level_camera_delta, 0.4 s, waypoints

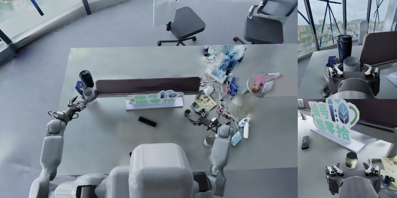R 366 1335 500, -56 58 59, 73 0 69, 84. L -471 1156 564, 27 34 90, 96 0 -29, 81. Camera 1394, 1 90 44, 100 -1 0

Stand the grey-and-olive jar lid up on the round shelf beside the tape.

R472528531500500500499 L500500500500500500501
